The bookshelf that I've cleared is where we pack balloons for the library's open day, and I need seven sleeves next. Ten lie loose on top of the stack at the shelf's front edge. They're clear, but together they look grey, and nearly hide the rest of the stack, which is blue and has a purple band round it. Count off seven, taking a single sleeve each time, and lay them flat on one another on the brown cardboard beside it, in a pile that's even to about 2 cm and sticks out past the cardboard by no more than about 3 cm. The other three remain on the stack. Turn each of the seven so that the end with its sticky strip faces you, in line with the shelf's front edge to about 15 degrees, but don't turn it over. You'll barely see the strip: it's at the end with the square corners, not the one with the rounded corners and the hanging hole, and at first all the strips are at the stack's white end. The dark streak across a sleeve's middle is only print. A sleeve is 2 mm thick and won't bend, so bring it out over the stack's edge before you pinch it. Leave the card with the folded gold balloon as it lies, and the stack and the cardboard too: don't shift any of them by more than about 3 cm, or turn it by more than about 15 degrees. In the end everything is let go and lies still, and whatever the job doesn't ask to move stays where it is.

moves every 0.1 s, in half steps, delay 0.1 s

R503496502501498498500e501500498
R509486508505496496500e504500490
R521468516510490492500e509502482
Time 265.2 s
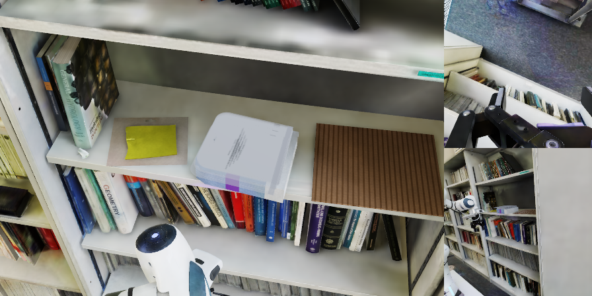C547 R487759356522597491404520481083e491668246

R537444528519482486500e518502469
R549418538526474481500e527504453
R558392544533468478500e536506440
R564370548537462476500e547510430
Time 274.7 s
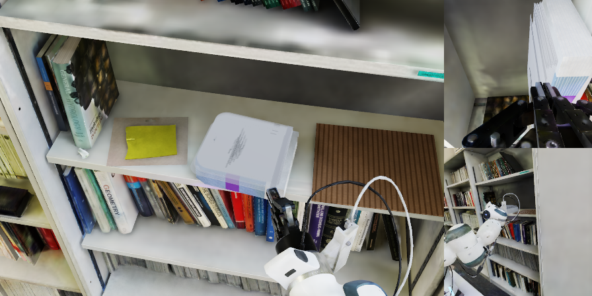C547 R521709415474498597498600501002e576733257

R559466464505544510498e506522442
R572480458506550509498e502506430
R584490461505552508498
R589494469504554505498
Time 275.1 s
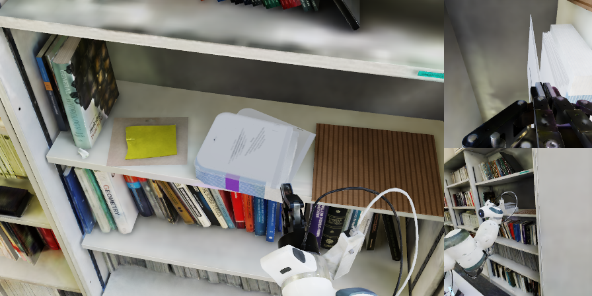C547 R530705413495496600497600504002e577736253

R587494479504552505498
R581494488504552505498e487440473
R574492495505552503498e483422487
R571492500504554500498
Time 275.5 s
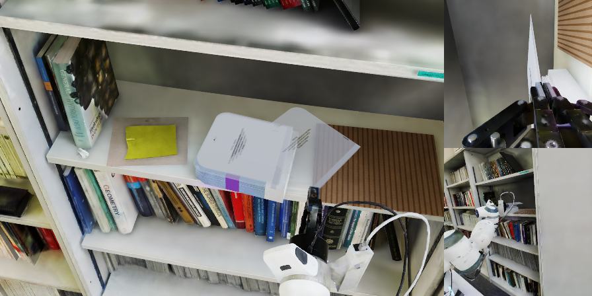C547 R544705412522497597496600504002e577734248

R563488502506554499498
R555484507506554499498
R543486511507554497498e456370539
R537490512508554495498e446360551
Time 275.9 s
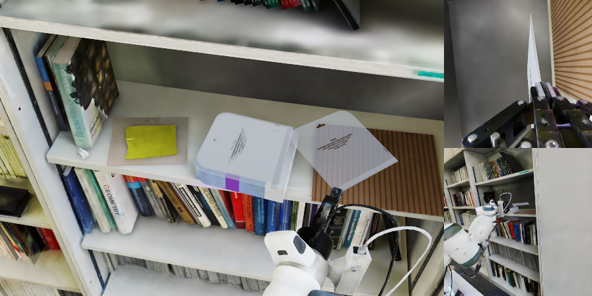C547 R555706412548498588496600504002e575727251

R530504512508554495498
R529520514508554495498
R521516516507540497498e431376556
R516516515508536495498e426386560
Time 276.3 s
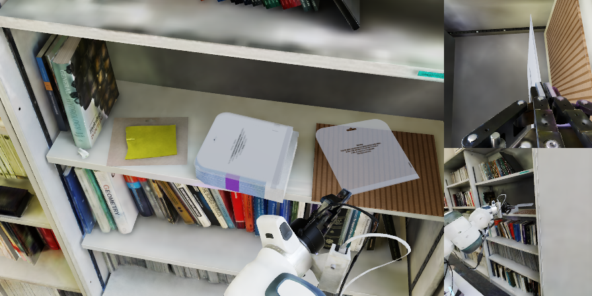C547 R560710413569498572498600504002e570715259

R519512512508534495498
R520508506509534494498
R512500508509526496498e435420546
R507498507509522496498e437430543
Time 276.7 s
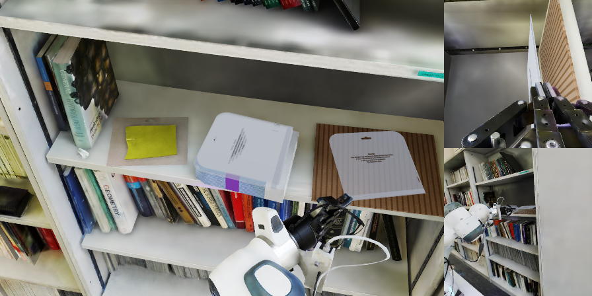C547 R562715414580498560500600503002e564706267

R508496505509522496498
R510496504510522495498
R507498504509522496498
R506498506509520496498
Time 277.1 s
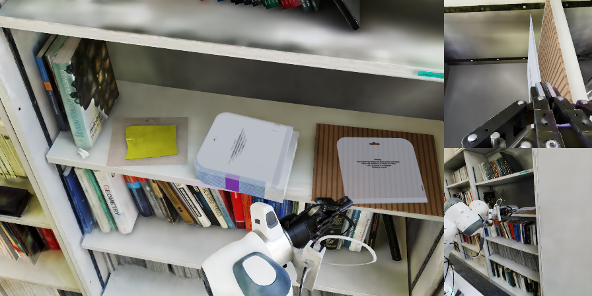C547 R563718414586498552501600503002e559701273

R506496506509518496498
R506492506509514496498
R504486505509510496498
R505484503510506499498
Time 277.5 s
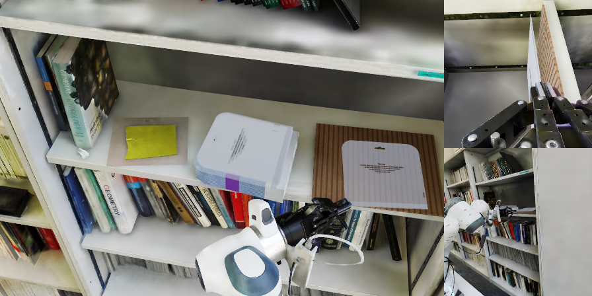C547 R563720414589497545502600503002e557700278

R505482503510504499498
R506482502510502499498e477472499
R503482502510502499498e477472499
R501484503508502498498
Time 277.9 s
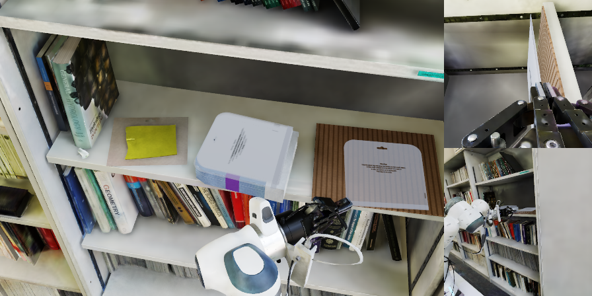C547 R563720414590497544501600504002e556699279

R498488503
R497494505
R500500504
R501504506
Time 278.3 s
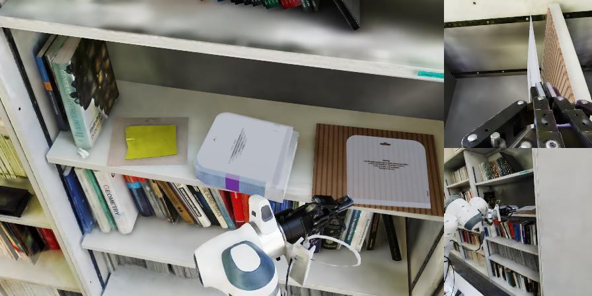C547 R563717414590494542503600508002e553696279

R502506504
R502506501
R502506501
R500504500
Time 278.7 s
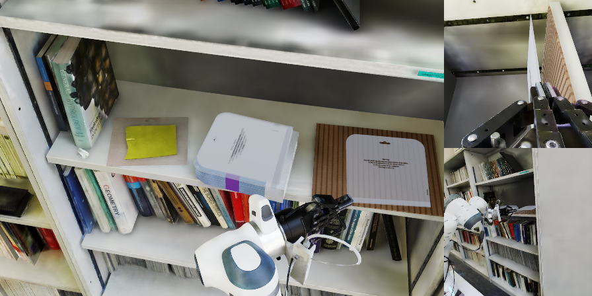C547 R563717415590494543503600508002e552696279

R500504500
hold
hold
R501504498
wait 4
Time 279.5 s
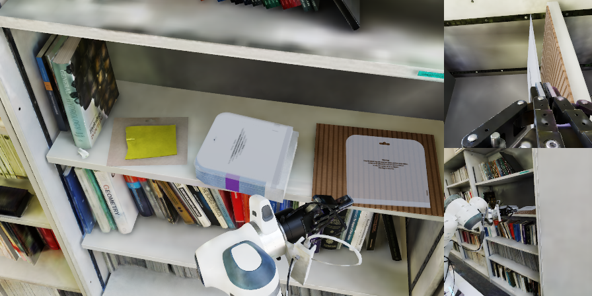C547 R563718415590495543502600508002e553696279

hold
R498496499
R498496499
R498496499
hold
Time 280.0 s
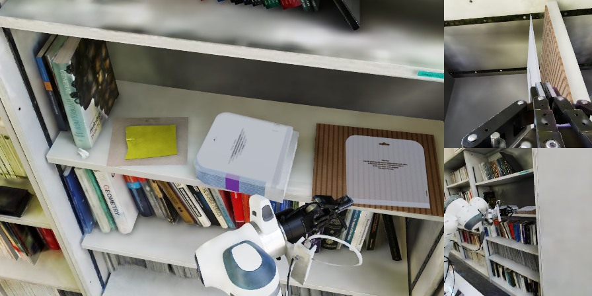C547 R563718415590495543502600508002e553696279

hold
hold
hold
hold
hold
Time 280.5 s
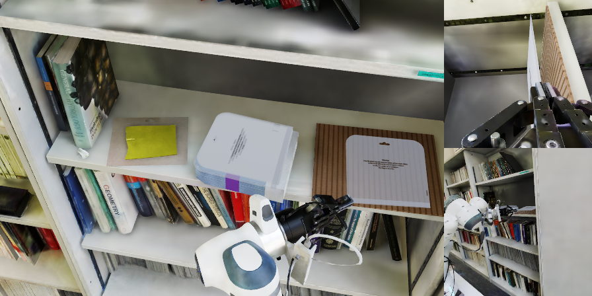C547 R563718415590495543502600507002e553697279

R498522499497500501498
R499542497494498501498
R501550498493500500498
R504550498491500499498
R504534500494500498515
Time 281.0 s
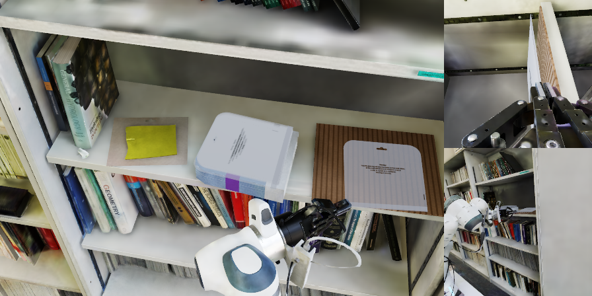C547 R563722414590497544501600505002e554697279

R502520501496500500515
R510510480496500500514
R519506462496500502506
R526504448
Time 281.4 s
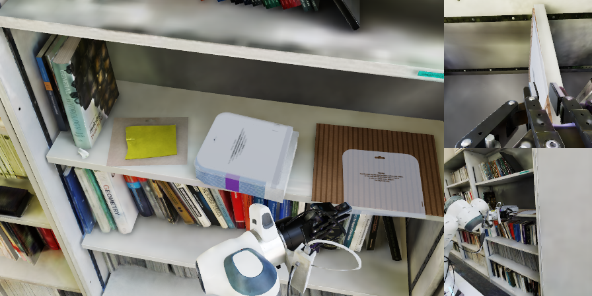C547 R564725413590498544501600502017e555698278

R523504453496500502500
R514506466496500502493
R504508483496500502493
R496508500498500503484
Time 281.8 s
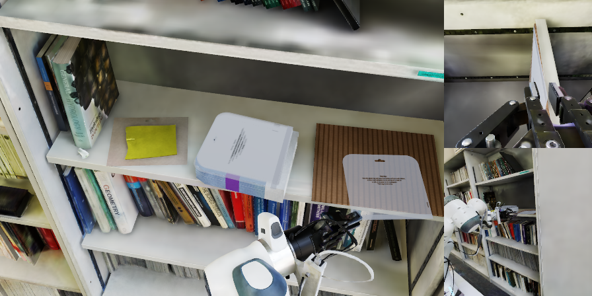C547 R568724407590498544502600501012e556697272

R495508511498500503490
R500508519498500503492
R500508526
R504508531
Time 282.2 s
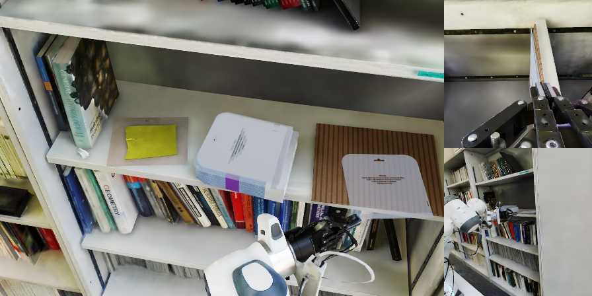C547 R567724407590498544502600501001e557697271

R506510535
R506510532
R506510532
R507508533
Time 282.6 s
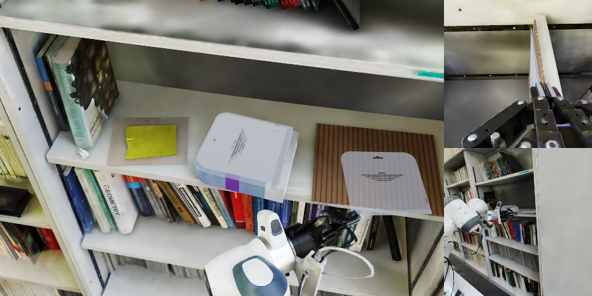C547 R567724409590499544501600501001e556697273

R507506530
R507506526
R506508520
R505508518
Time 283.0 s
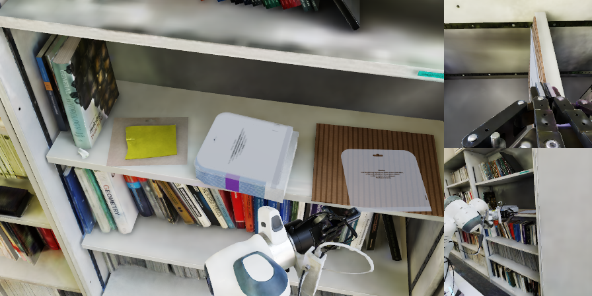C547 R568724411590499544501600501001e556698275

R504508517
R503506514
R501506510
R500502504
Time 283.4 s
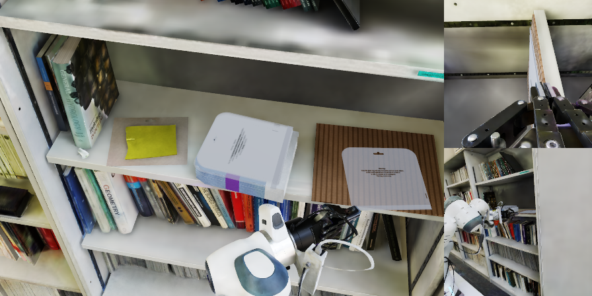C547 R568725413590499544500600501001e556698276

hold
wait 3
R499502497500506500498
R500502496500512500498
R500502496500512500517
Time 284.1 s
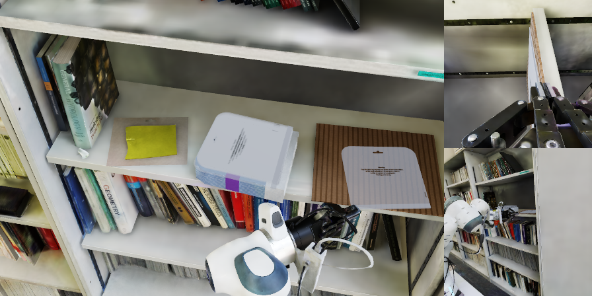C547 R568726414590500544500600500001e555698277

R499500494500510500517
R500498493500508500515
R502494489501506498507
R504492490501506498500
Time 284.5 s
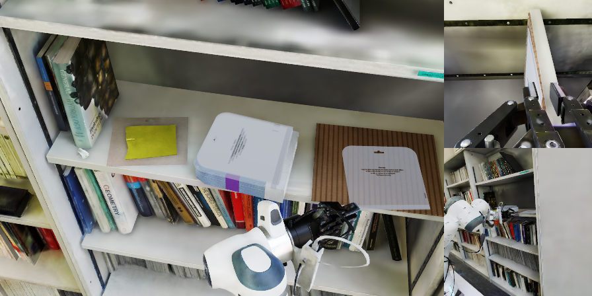C547 R568727414591501541499600500018e555699280

R500494493
R498494496
R497496498
R498496499
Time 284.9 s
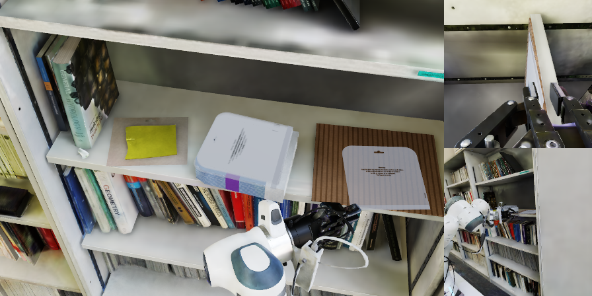C547 R568726413592501539499600500018e554699280

hold
hold
R508498484
R515500472
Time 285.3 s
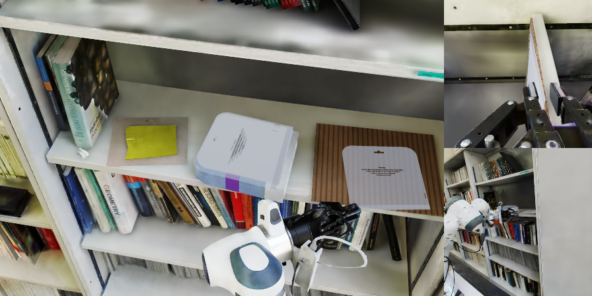C547 R568726413592500539500600500018e554698280

R521500463
R515502465
R506500473502496501490
R497500482502496501490
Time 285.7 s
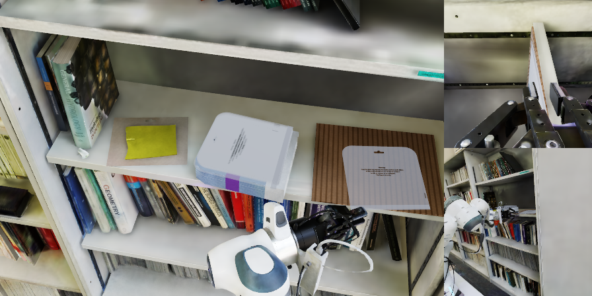C547 R571725410593500537500600500017e555698277

R492500495502494501483
R492500505502494501491
R494502510502496501493
R495502516
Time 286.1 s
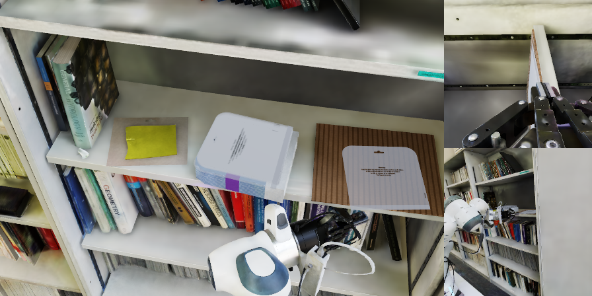C547 R572725409593500537500600499000e555697276

R496502521
R498502525
R501502524
R501502524
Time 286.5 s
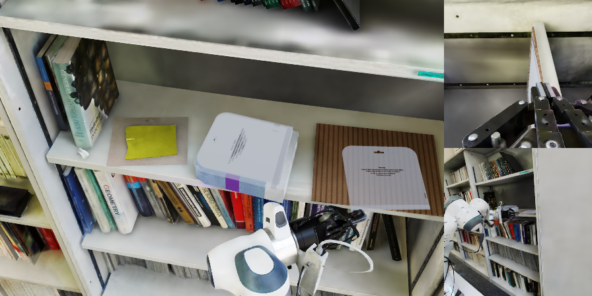C547 R571725410593500537500600500000e555698278

R502502520
R501502517
R501502513
R500502512
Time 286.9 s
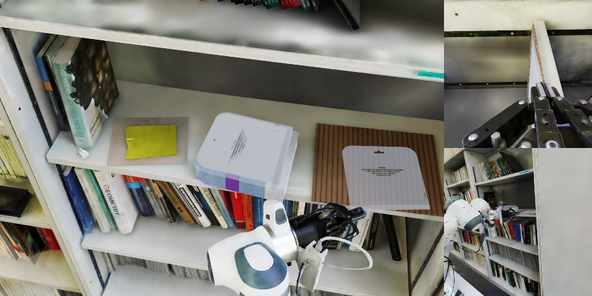C547 R571725412593500537500600500000e554698279

R500504512
R500504512
R501502510
R500500507
R500500504
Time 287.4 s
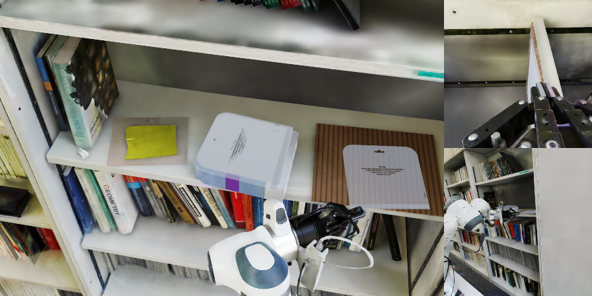C547 R571726413592500538500600500000e554698279

hold
hold
hold
hold
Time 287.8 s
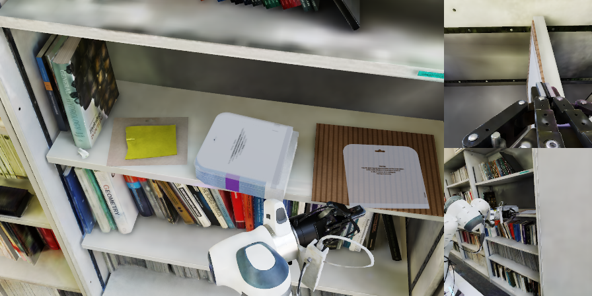C547 R571725413592500539500600500000e554698279

hold
hold
R499502483500498500514
R497502467500498500506
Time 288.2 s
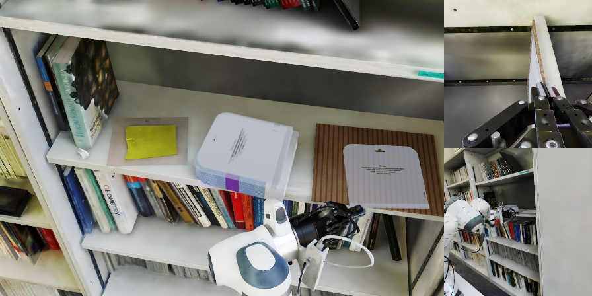C547 R571725413592500539500600500001e555698279

R487498442500498500505
R475494420
R456486420502484501500
R442484427502470501500
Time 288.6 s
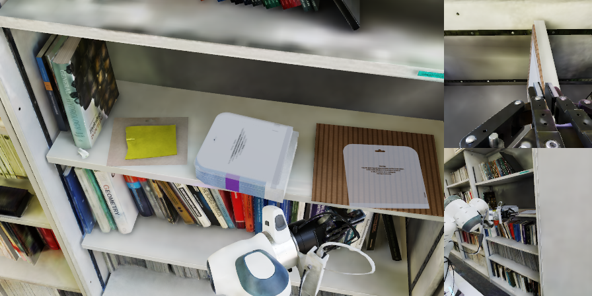C547 R569725409591499541501600500006e556697274

R429484440501456503500
R424482452501450503500
R423478461501446503533
R421474468499446502533
